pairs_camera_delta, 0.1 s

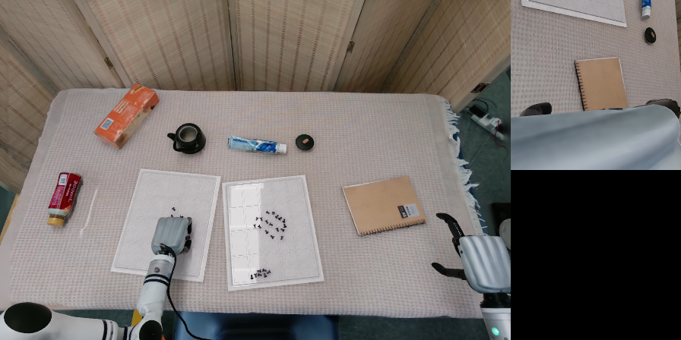R 413 161 666, -42 -11 90, 2 -99 -11, 103, tips -18 69 145, -20 159 147, -29 79 93, -42 84 75, -56 85 63. L -192 195 866, 40 30 87, -3 -94 34, 17, tips 6 98 114, 25 117 142, 24 81 82, 39 86 72, 57 83 68. Camera 875, -2 -42 -91

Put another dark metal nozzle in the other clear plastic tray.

R: thumb thumb_x=+0 thumb_y=+0 thumb_z=+0 middle middle_x=+0 middle_y=+0 middle_z=+0 | L: position x=-1 y=+1 z=+2 rotation rx=+0.0 ry=+0.1 rz=+0.0 grip=-1 thumb thumb_x=+0 thumb_y=+0 thumb_z=+0 index index_x=+0 index_y=-1 index_z=+0 ring ring_x=+0 ring_y=+0 ring_z=+0 little little_x=+0 little_y=+0 little_z=+0
